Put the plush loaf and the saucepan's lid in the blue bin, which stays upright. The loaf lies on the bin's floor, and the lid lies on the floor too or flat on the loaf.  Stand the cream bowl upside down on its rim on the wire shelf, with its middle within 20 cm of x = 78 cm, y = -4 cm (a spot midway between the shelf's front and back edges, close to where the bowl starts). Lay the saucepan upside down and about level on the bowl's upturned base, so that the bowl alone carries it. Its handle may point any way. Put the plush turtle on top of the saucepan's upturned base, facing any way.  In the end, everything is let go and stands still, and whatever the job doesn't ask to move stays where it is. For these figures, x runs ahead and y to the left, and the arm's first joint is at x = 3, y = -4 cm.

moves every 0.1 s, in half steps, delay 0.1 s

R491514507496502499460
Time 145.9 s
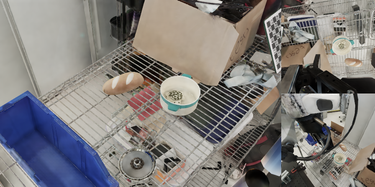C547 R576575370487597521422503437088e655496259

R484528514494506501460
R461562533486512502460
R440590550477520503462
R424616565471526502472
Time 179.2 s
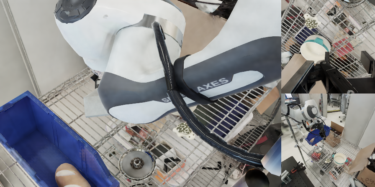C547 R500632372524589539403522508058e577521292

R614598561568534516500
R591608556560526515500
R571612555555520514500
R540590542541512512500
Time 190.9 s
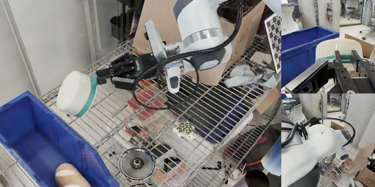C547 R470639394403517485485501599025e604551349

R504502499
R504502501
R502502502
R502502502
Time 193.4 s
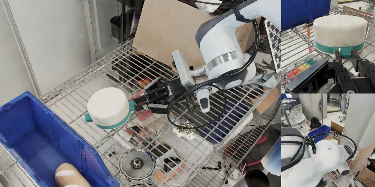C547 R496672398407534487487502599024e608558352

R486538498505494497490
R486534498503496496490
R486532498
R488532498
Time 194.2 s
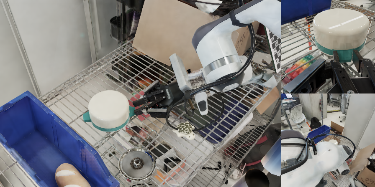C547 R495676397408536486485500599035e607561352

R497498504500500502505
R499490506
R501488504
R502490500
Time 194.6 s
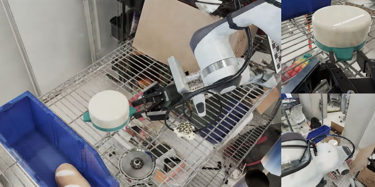C547 R494678398408536486484499599044e606564352

R503492496
R503492494
R503492494
R503492494
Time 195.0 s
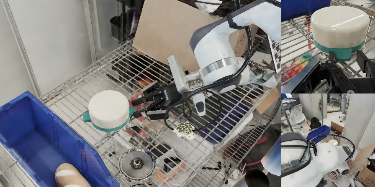C547 R494678398408536486485500599044e606564352

R503492494
R503494494
R503494494
R503494496
R503496496
R502496498
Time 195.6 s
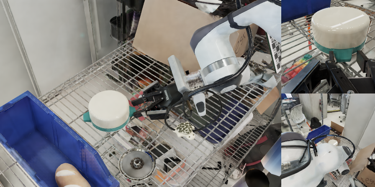C547 R494677398408536486485500599044e606563352

hold
hold
hold
hold
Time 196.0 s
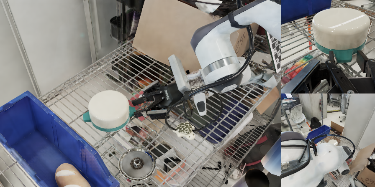C547 R494677398408536485485500599044e607562352

hold
R508490501
R516478504
R527450496503496492500
R536426487506494487500
R532406460513484470489
R526396437519476452489
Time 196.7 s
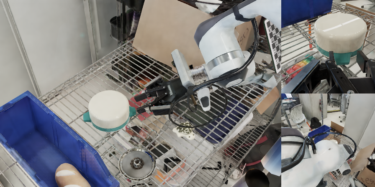C547 R497670397408537484483499598043e608555351

R518406418531466440491
R512418407540460435500
R510446404550452439500
R512470409555446445500
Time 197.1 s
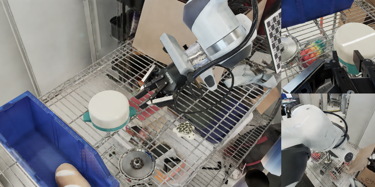C547 R498657386424560475463492593033e604536341

R514492417557438454500
R515506427559432460500
R512510435559424468500
R507510440558418474500
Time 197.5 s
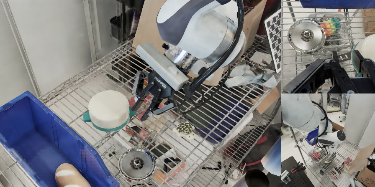C547 R499654372450583473431481570033e596524327

R502506444556410478500
R500502445555402482500
R498498447553396484500
R498496447549392485500
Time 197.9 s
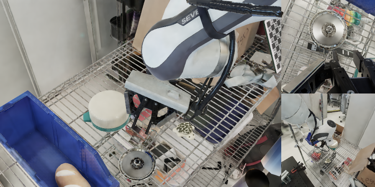C547 R499655362473594480406479526033e590521318

R496496447544390486500
R496496445539386484500
R497506453533392483500
R496516461527398482500
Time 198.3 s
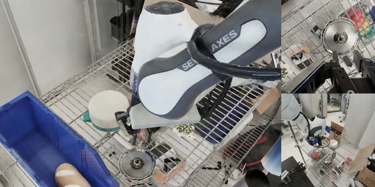C547 R499655353490599491406488469033e587519311

R497524477518420487500
R495532491512440490500
R493528503507462493500
R491522507505476497500
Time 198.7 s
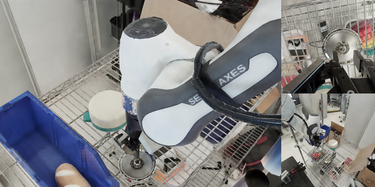C547 R500658348499600498422498437033e585519307

R485514506504484499500
R481508505502488500500
R479506503502488500500
R479506503502490500500
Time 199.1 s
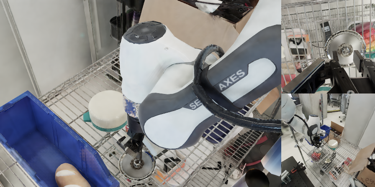C547 R501659348500600499425500434033e584520308

R479506503502492500500
R483506504
R489506504
R495504503
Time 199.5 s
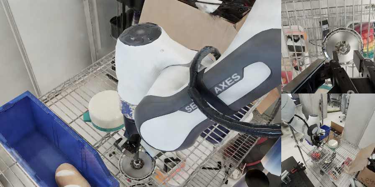C547 R499660348500600500428500431033e583521307

hold
hold
R502496498
R502496498
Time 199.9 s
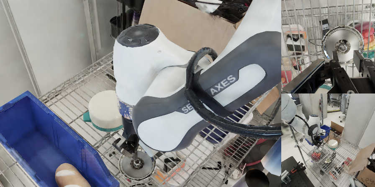C547 R498660349500600500428500431033e582522308

R502498498
R502498498
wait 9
R500506498
R498514498
R497534495
R495554495
R493564495
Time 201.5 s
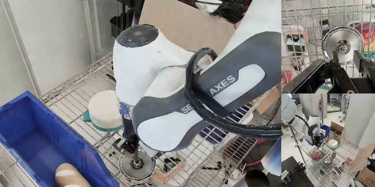C547 R499661349501600500428500431033e582522308

R488568498
R482558501
R479548505
R477534507503500505500
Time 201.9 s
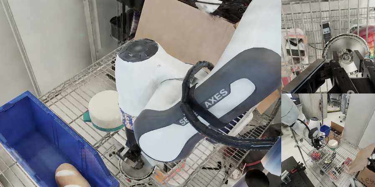C547 R501669348503600498428501431033e580526309

R477526507503500505500
R477518507503500505500
R479516505503500507500
R481514505503502507500
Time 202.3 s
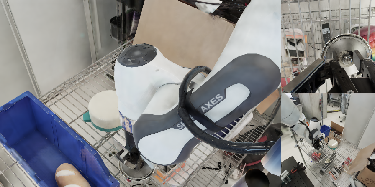C547 R500671348503600499428501430033e578527309

R481514505503502505500
R483516504
R483516504
R485514504501502504466
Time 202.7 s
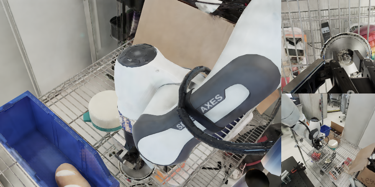C547 R499671348502600499428501430033e578528310

R490510502502502502466
R493506503502502502469
R496500501500500500479
R500500502500500500483
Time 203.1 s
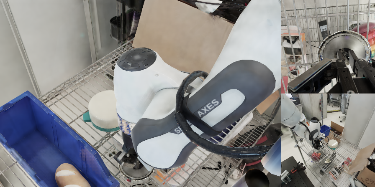C547 R498672348500600500428500431016e577529310

R502500500500500500484
R502500500500500500484
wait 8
R502486500
R502472500
R500436498
R496400497
R487360490
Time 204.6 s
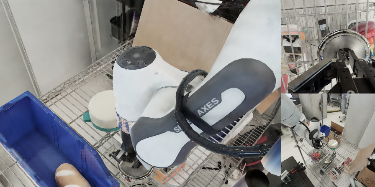C547 R497670349499600500428500431016e578528309

R483334481
R472320472499498496490
R463318464497496495490
R442346457497496495490
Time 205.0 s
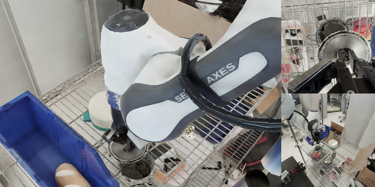C547 R492649349499600501428500431016e583520305

R424376452497496495490
R395432446497494495490
R373476443497492495490
R367528446497492495490
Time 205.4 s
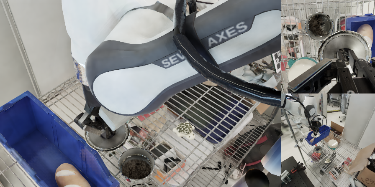C547 R480630342498600501430500429016e584518301

R366566452497494495490
R392576468497496495490
R416568479
R447540492
